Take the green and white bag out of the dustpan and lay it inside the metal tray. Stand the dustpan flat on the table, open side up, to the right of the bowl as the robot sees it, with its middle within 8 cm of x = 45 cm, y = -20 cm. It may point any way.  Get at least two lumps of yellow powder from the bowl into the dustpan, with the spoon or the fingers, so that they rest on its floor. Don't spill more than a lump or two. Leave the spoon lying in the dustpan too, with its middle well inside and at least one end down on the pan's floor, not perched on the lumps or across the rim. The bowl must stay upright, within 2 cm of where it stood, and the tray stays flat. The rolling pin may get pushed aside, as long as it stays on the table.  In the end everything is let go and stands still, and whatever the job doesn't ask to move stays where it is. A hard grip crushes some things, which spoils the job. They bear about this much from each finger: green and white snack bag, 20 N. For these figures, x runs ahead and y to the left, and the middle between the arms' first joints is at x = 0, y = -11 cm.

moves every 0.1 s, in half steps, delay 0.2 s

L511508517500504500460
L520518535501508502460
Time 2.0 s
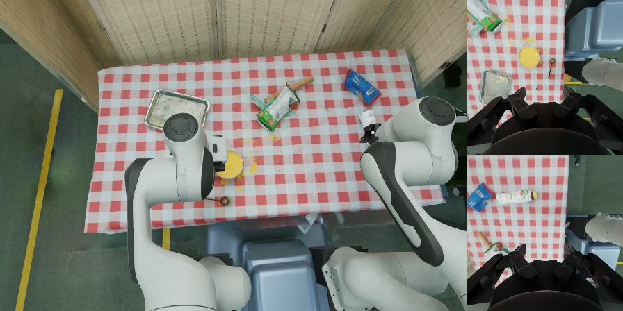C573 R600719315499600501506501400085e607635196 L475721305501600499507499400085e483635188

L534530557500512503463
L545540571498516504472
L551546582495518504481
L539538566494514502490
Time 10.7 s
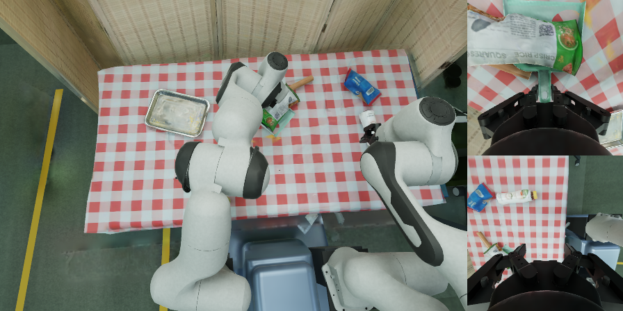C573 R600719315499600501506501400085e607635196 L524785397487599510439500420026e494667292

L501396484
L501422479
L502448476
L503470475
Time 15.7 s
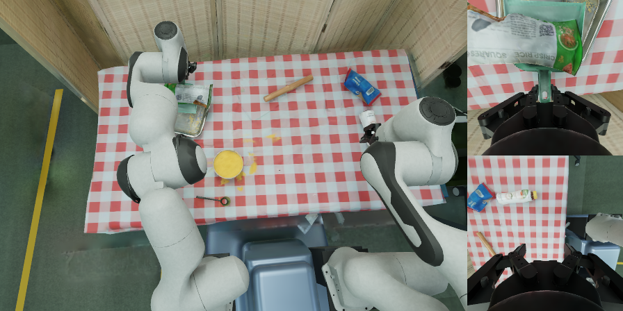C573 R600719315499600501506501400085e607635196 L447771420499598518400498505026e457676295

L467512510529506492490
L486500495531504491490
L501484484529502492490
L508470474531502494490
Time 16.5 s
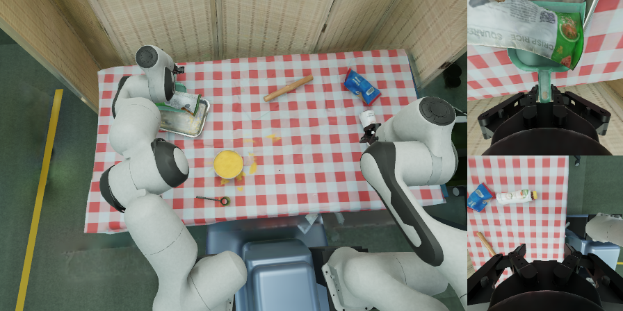C573 R600719315499600501506501400085e607635196 L437773424504589544400500509026e447675290

L511464471520504497490
L517474492514502499490
L522482516507504499490
L527486532506504501490
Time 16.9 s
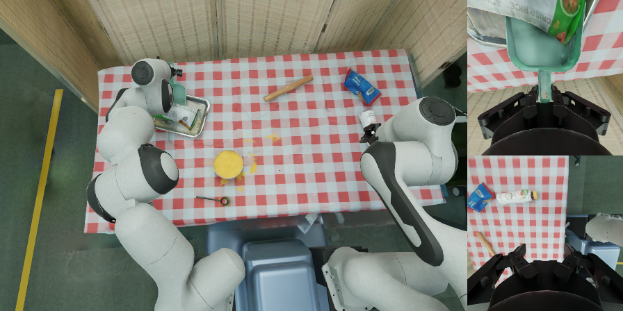C573 R600719315499600501506501400085e607635196 L437768421506583555400500509026e443669285

L525488546
L521492557
L516500561
L512504564
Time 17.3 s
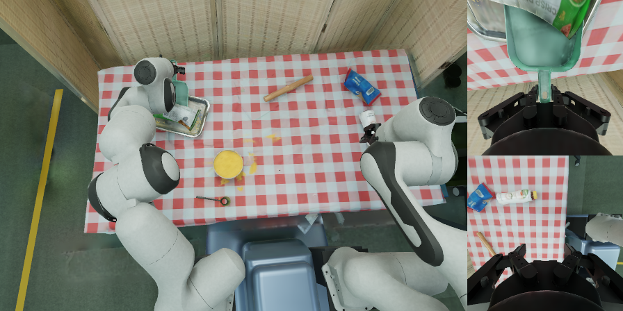C573 R600719315499600501506501400085e607635196 L440765423507582557401500511026e444670285

L509500567497498500490
L506494566
L505488565496496501490
L503488556
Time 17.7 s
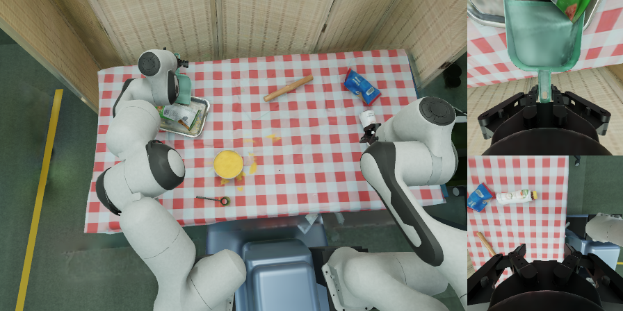C573 R600719315499600501506501400085e607635196 L443765430507582557401500512026e446674289

L499494544
L499486541490496500490
L497476542480496500490
L497478538483496501490
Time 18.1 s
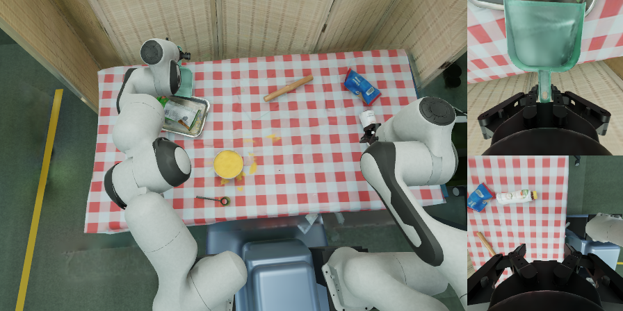C573 R600719315499600501506501400085e607635196 L445762436507583555401499512026e449678292

L496482534493496501490
L496496524
L491510515
L490512510
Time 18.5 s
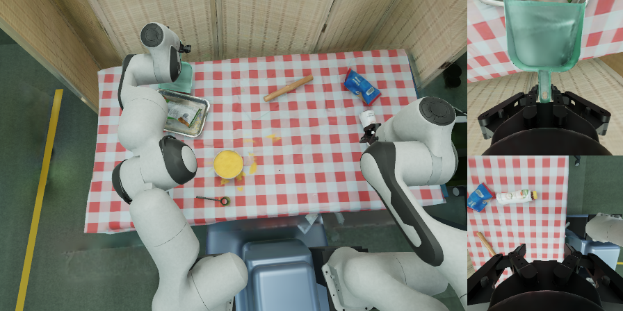C573 R600719315499600501506501400085e607635196 L446758440506587549401499513026e452681295

L490508510
L495504509
L498500507
L501498504
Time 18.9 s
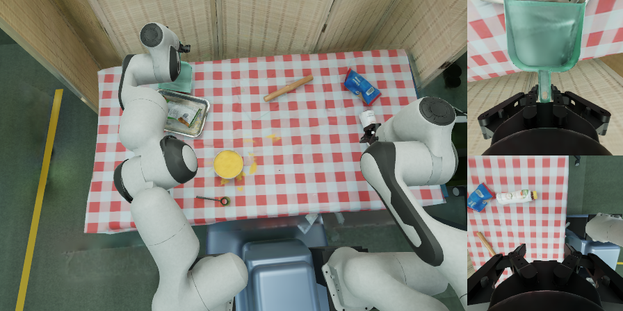C573 R600719315499600501506501400085e607635196 L444759441506587549401500512026e452683296

hold
hold
hold
hold
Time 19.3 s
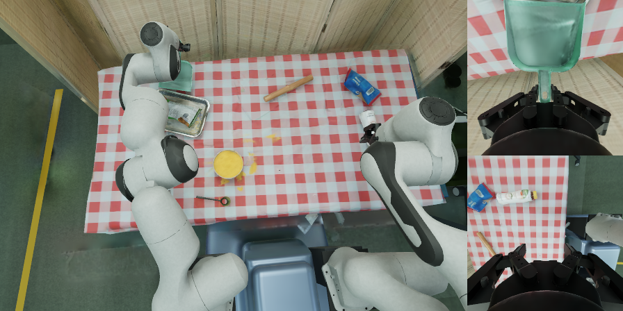C573 R600719315499600501506501400085e607635196 L445759442506587549401500511026e452684296

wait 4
L513488487497498500490
L526476478
L548470458493496501490
L568464440491494502490
L579462426490494500490
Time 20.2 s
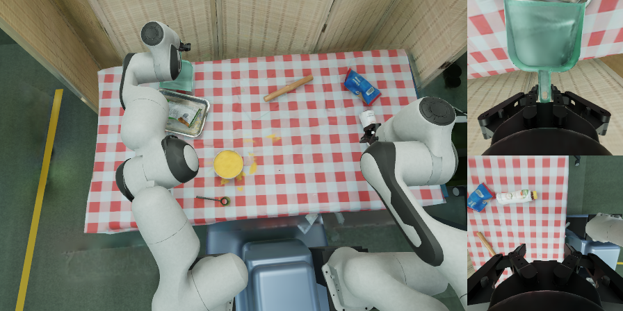C573 R600719315499600501506501400085e607635196 L446759441505587549400501510026e453683296

L558470435491494502490
L553482428492494503490
L551496422492494503490
L562504417492494503490
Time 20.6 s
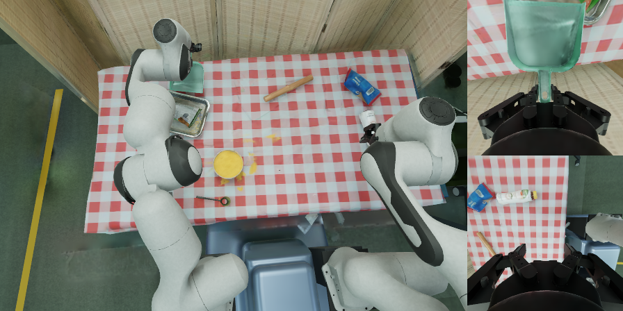C573 R600719315499600501506501400085e607635196 L457754436505589546400502507026e456674293

L552504430495494504490
L555500427497494502490
L558498425497494502490
L563500418495492504490
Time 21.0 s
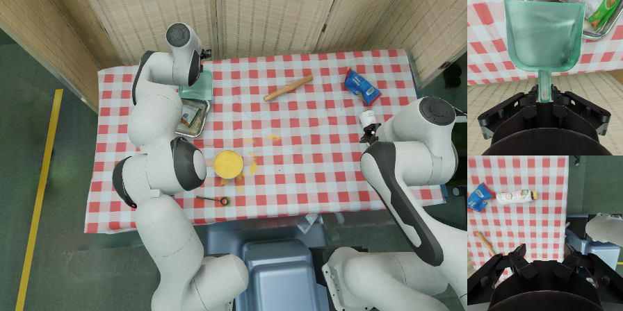C573 R600719315499600501506501400085e607635196 L466756428504591542400502504026e459667290

L549498429497494502490
L553498428497494502490
L555498427497494502490
L562500419495492504490
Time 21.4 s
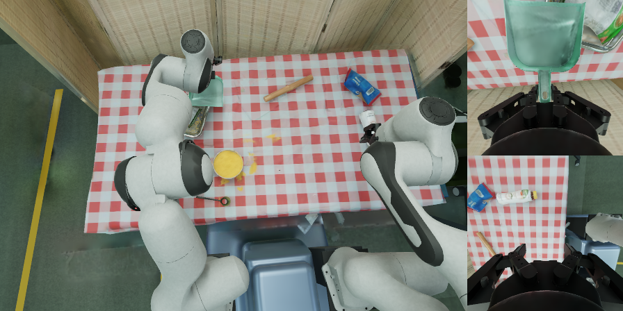C573 R600719315499600501506501400085e607635196 L475757421503592539400502501026e463661287

L550498431497494502490
L552498430497494502490
L552498427497494502490
L558500422496494501490
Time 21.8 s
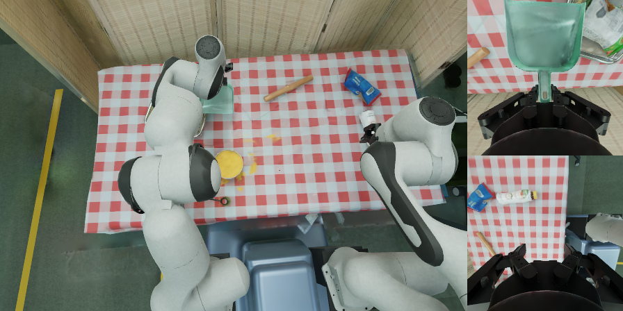C573 R600719315499600501506501400085e607635196 L485758413501593536400502498026e467656284

L547498433
L550498431498494501490
L552500427497492502490
L560502421497492502490
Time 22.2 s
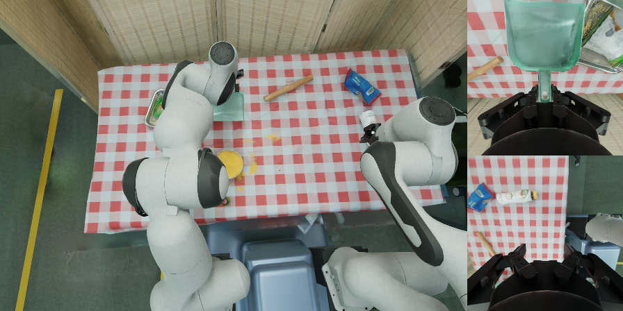C573 R600719315499600501506501400085e607635196 L494758406501594533400502496026e471652282

L549500432498494501490
L550500431496494501490
L549500429496494501490
L554502423494494502490
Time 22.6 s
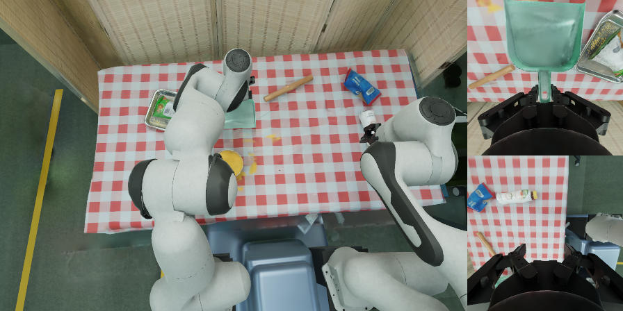C573 R600719315499600501506501400085e607635196 L504759398500595531400502492026e476649279

L541500433497494502490
L546500429495494504490
L548500425494494502490
L553502418492492503490
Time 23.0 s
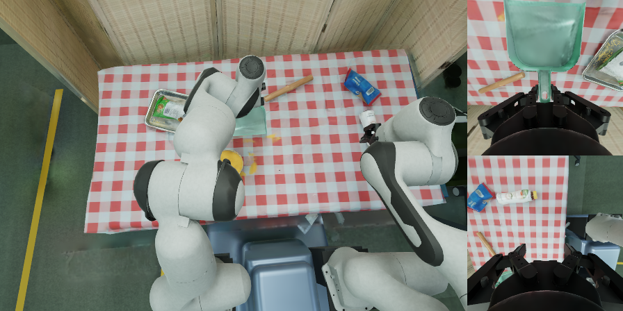C573 R600719315499600501506501400085e607635196 L514760392500596529401503490026e479647277

L542502430494494502490
L545502427494494502490
L547502426492494503490
L554502420492492503490
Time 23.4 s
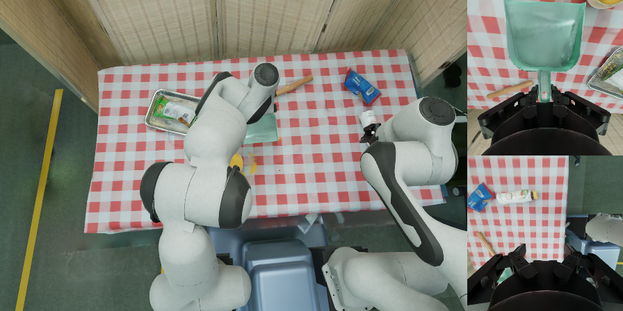C573 R600719315499600501506501400085e607635196 L523761384499597526401503486026e483645274

L543500431494494502490
L549500429494494502490
L549502426494494502490
L556504422491492502490
